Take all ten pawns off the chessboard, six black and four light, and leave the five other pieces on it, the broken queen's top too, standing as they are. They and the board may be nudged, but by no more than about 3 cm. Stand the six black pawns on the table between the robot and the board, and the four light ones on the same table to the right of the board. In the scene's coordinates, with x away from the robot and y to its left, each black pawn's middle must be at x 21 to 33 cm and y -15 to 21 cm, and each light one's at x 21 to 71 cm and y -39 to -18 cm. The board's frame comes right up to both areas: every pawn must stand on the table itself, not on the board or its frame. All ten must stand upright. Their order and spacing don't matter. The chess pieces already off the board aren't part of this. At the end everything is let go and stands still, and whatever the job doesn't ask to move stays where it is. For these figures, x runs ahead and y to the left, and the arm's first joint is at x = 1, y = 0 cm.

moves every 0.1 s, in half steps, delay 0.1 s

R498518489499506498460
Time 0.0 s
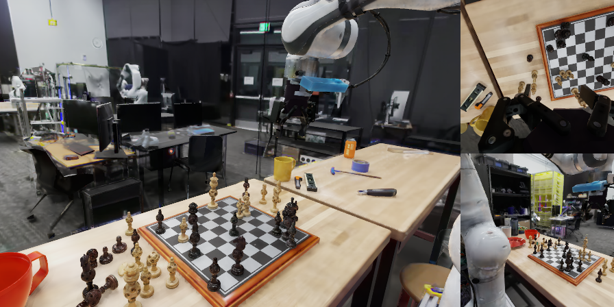C515 R549539431496600505413499451084e604463320

R496534480495512497460
R495562473490522495462
R493584471490528495472
R493612474486536493481
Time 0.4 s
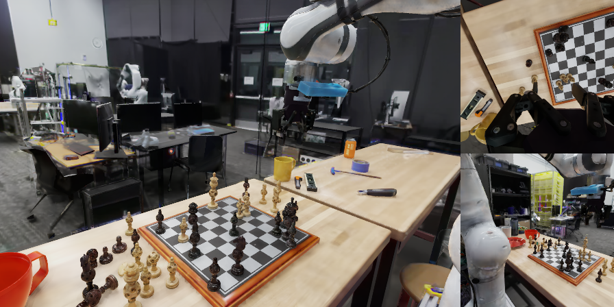C515 R550544429498600501410499456057e604463321

R493634474485542495491
R495650476482548495500
R493656477480550496500
R496640483485542498500
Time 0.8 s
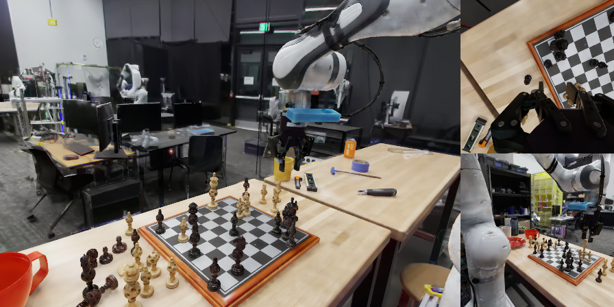C515 R549567423502600491403500477042e599464327

R497624487489532499500
R498578494493522501500
R496538498497514503500
R496510501500508503500
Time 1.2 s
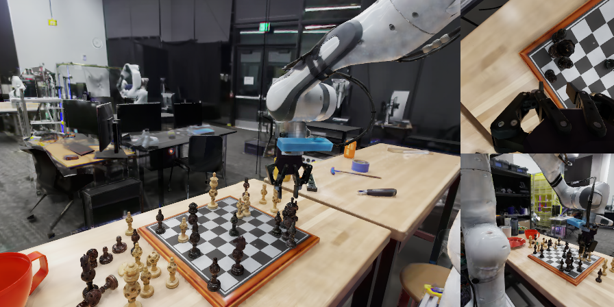C515 R550583421503599485401501489042e595464333

R494496502503506503500
R494494502503506503500
R494494502503506503500
R496494501
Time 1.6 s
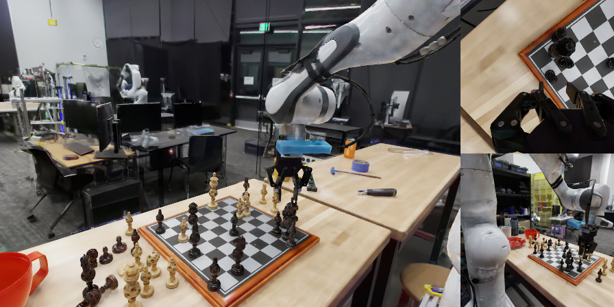C515 R549583422503599486400501490042e594464334

R497494500
R499496498
R500496497
hold
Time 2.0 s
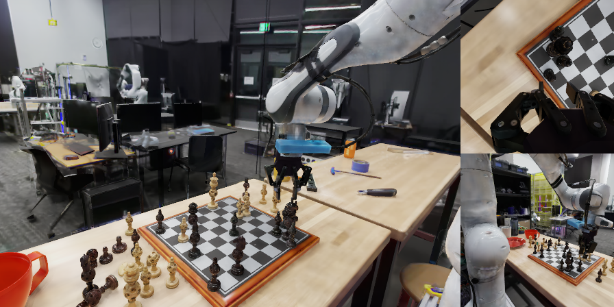C515 R549582422502599486400500492042e594464334

hold
R502502496
R502502496
hold
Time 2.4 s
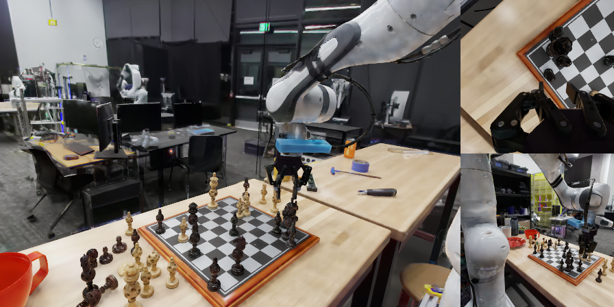C515 R549582422501599486400500492042e595464333

hold
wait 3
R500522500
R500544500
R499564496
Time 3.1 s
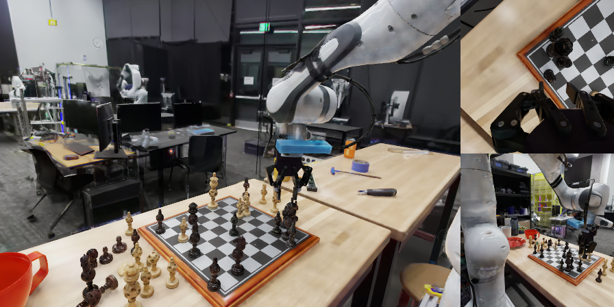C515 R549583421501599486400500492042e595464333

R499576496
R497572497
R497564500
R497542503
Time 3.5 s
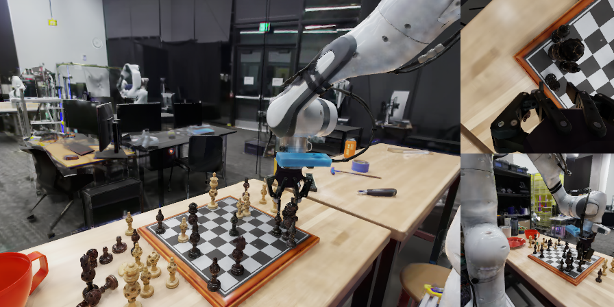C515 R550593420501599487400500493042e593465336

R495526504
R495514507
R495508507
R495508507
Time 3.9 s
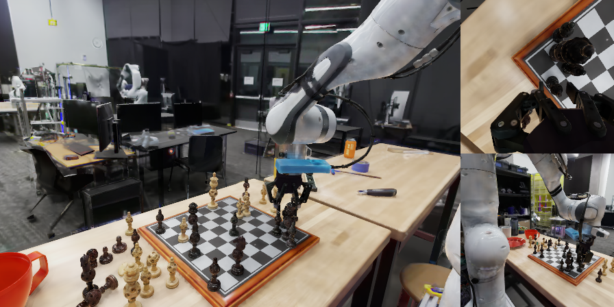C515 R550595420501599487400500493042e592465337

R495508507
R495510507498496501460
R495510507498496501460
R497506505498496501461
R497502505500498500471
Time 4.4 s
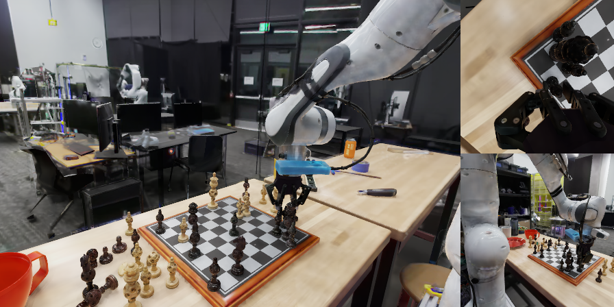C515 R549596420501599486400500492025e591465338

R498500504500498500479
R498500504500500500480
R498500504500500500480
hold
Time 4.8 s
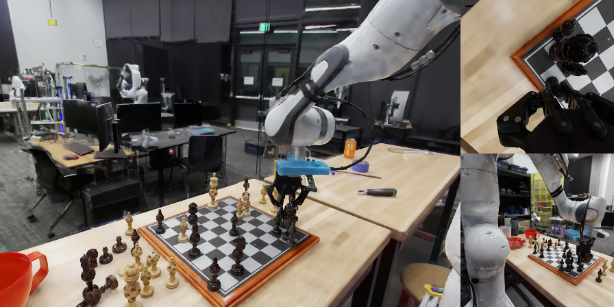C515 R549596420501599486400500491021e591466339

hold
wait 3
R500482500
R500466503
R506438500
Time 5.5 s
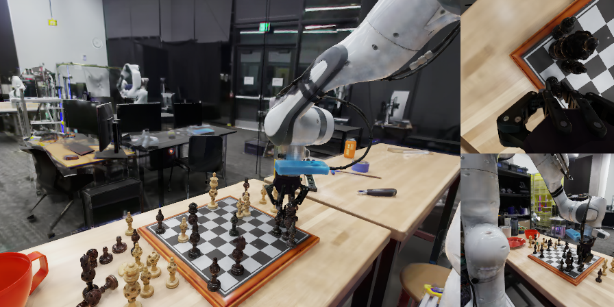C515 R549596421501599487400500491021e591465338

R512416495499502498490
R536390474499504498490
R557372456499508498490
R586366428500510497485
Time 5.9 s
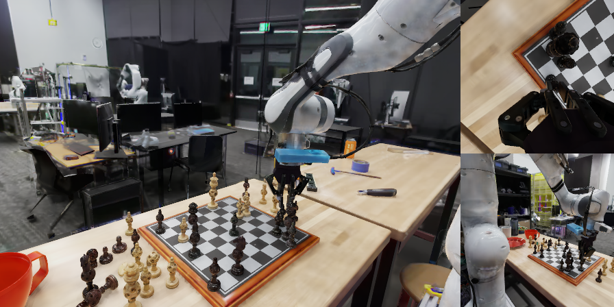C515 R549585421499599485400498492011e595465333

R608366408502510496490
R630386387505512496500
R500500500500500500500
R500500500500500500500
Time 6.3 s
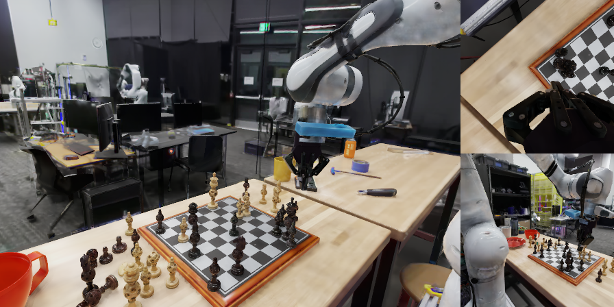C515 R560567412497599484400496496000e604463320

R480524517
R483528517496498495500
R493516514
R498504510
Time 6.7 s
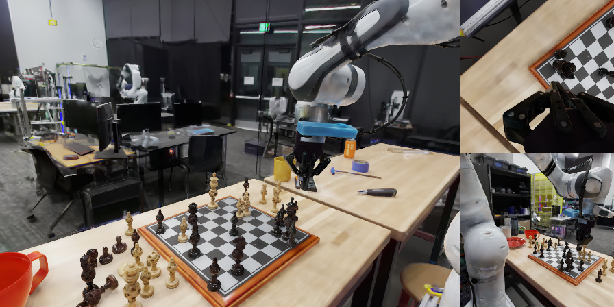C515 R558571413498599483400497494000e605463320

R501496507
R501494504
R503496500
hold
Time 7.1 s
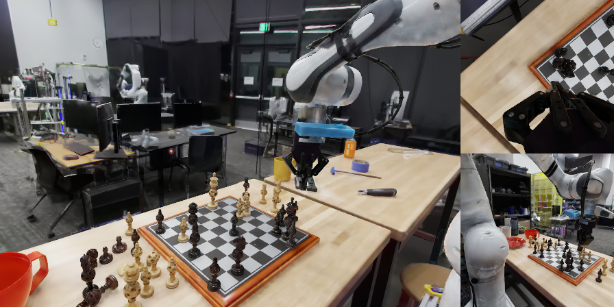C515 R557570414498599483400497494000e604463321

R503500497
R503500497
R492512512500492497540
R480524526500484497540
R461544550502472496539
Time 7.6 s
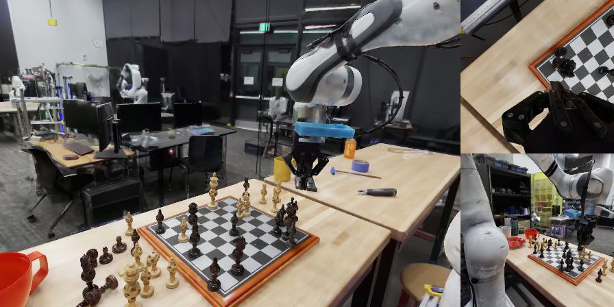C515 R557571415498599483400497492013e602463323

R446560569502462493530
R443578574503458492521
R446590571502456490511
R465570554501468492500
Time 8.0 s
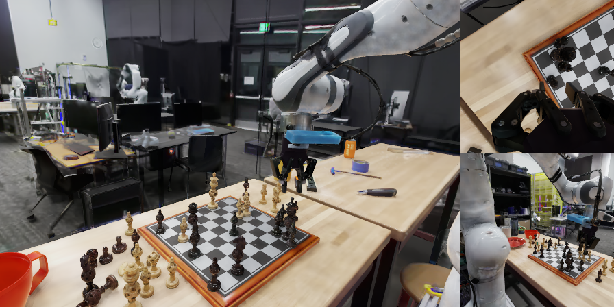C515 R551577421501599485403498477042e597464331

R482544537502480493500
R494518524503490495500
R500500516505494496500
R502496509505494496500
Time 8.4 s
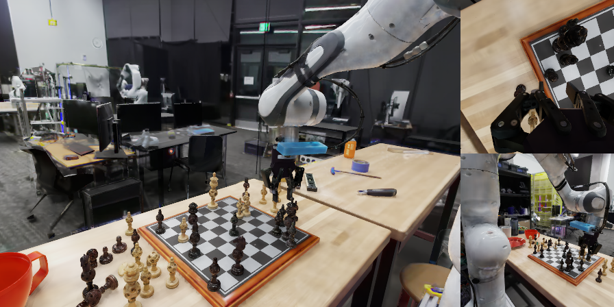C515 R547585426504599484405499468042e590466339

R504496507505494496500
R504498505
hold
hold
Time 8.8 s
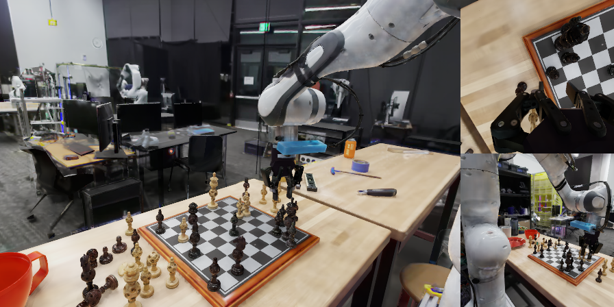C515 R547585427506599486406501466042e590466340

hold
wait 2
R497508484500502503500
R496516471501504504500
R496532469501504504500
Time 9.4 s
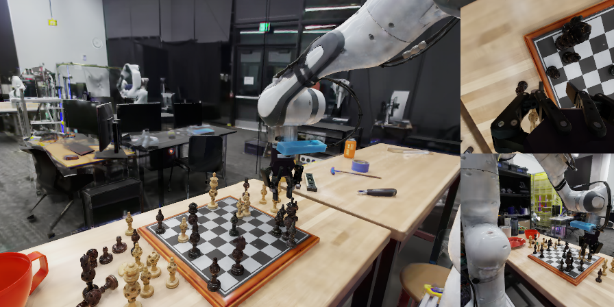C515 R547585427506599486406501465042e590466339

R498542470501504504500
R499546474500506503500
R499546477498506504500
R498542483498506504500
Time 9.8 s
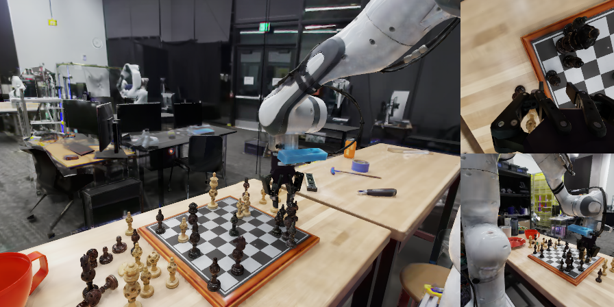C515 R548591424506599487407501464042e590466340

R497540487497506503500
R494530490497506503500
R492520491497506503500
R492514494498506504500
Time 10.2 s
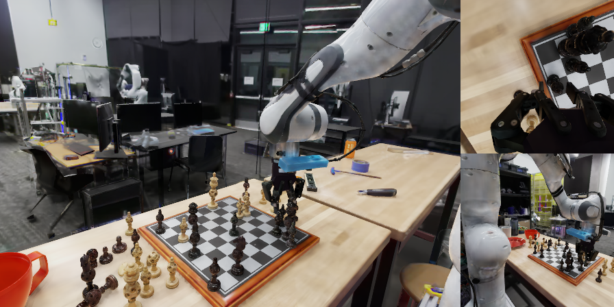C515 R548594423506599487407501464042e590466340

R492510494498506504500
R493508492498506504500
R492508491497506503500
R493510492497506503460
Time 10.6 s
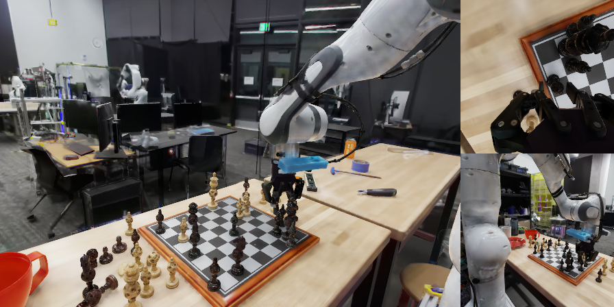C515 R548595423506599487406501465042e589466341

R495508494498504501460
R496506498498502501462
R496504498498502501471
R497502500498502501480
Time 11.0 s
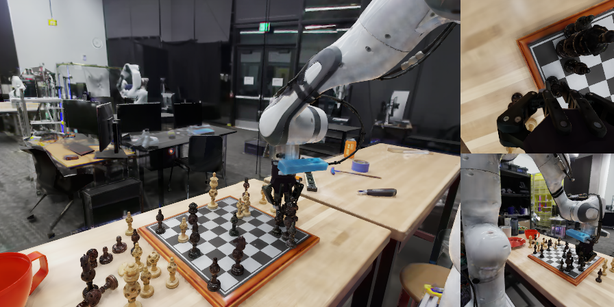C515 R548596422505599487406500466021e589466341

R497502500498502501480
R497502500500502500480
hold
hold
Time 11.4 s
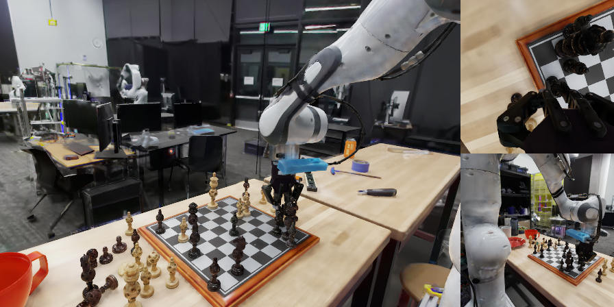C515 R547596422505599486406500467021e589466341

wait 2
R498486501
R498470504
R497442508
R496418511
R504380507500502500490
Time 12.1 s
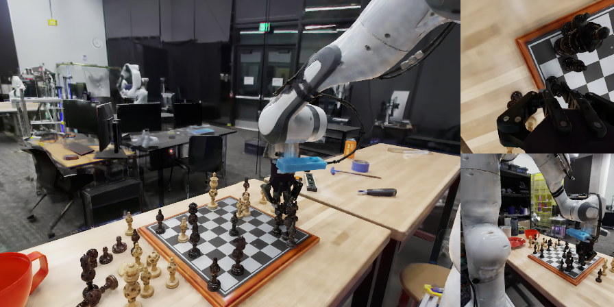C515 R546594423504599487406500467021e590466340

R511354504500506500490
R534334481499510498490
R558326463499512498490
R593354430500512497490
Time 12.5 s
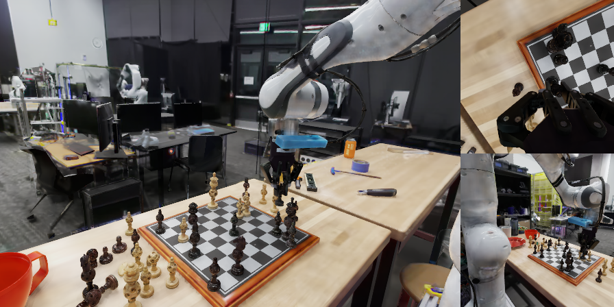C515 R545577424503599486405498470021e594465334

R621384405502512496490
R635450384503512495490
R639506370503512495490
R619570378505512496490
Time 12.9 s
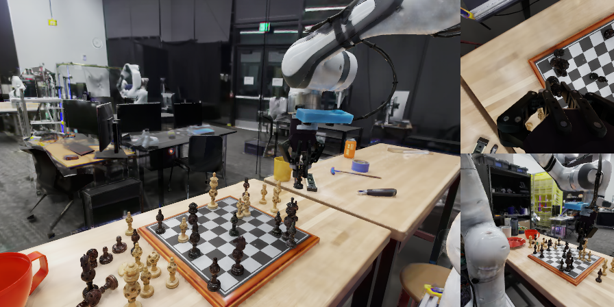C515 R559562411501599484403498478021e606464317

R598614390505512496490
R571638417506512498490
R554648437505512496490
R540630457505510496490
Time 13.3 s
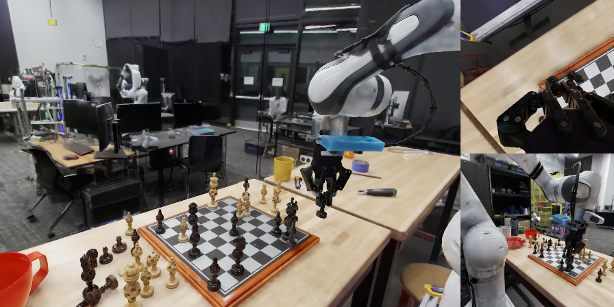C515 R568578398500599484401498484021e612465308

R533610471505508496490
R528582486505504496490
R524564495
R521548500
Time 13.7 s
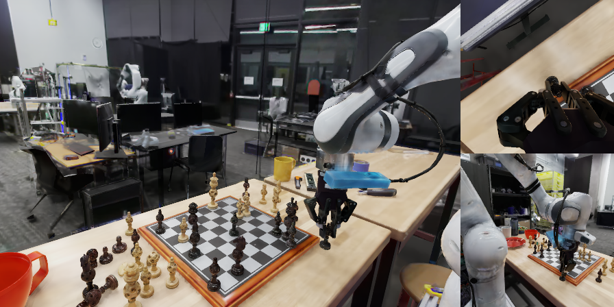C515 R570595393500599485401498488021e610465310

R520538501
R518522503
R517512504
R515502505
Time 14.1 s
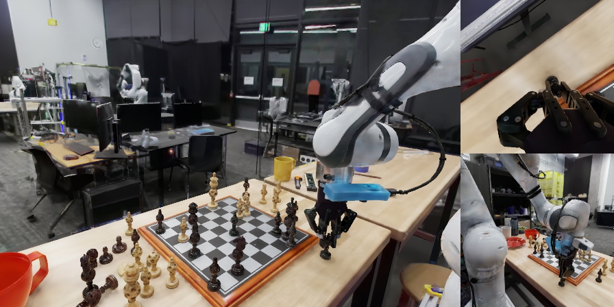C515 R571601392500599485401498489021e608464314

R515500505
R515500505
R515500505
R515500505
R514500504
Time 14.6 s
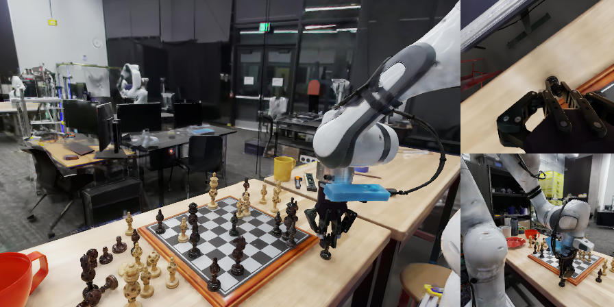C515 R572601392500599486401499489021e608464314

R511500501
R508500501
R504500499
hold
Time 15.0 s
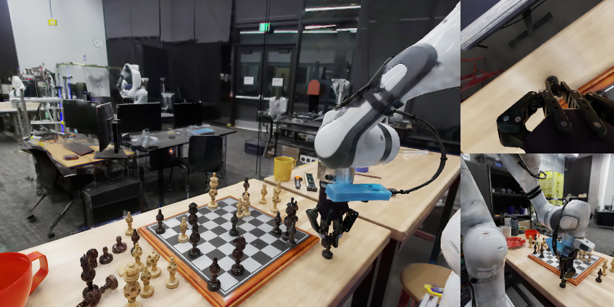C515 R573601393501599486401500488021e608464314

hold
hold
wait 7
R499498496500500500522
R496496495500500500522
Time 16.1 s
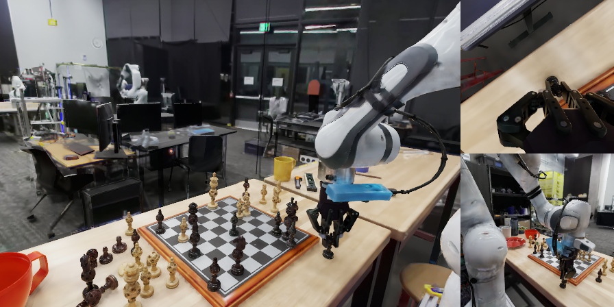C515 R573601393501599486401500488021e608464314

R496494495500500500522
R497490500500500500513
R495468507
R494446511
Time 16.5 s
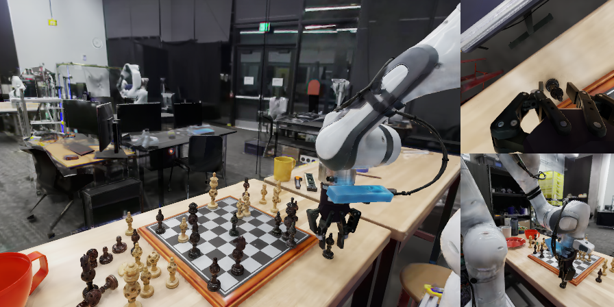C515 R574601392502599486401500488042e609464313

R489418515511506501500
R483394520521512503500
R452380512537518502500
R425374499547524502500
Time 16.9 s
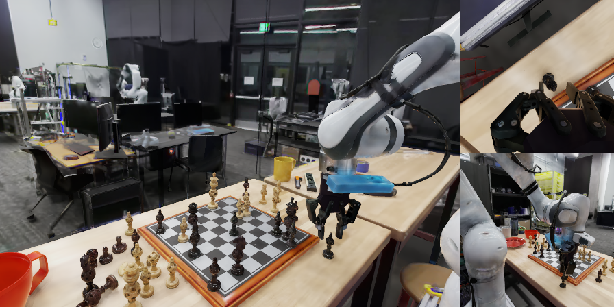C515 R571591394499600492400499491042e612467304

R392396483552528499500
R370422467557530498500
R385476475551526501500
R409522490544522502500
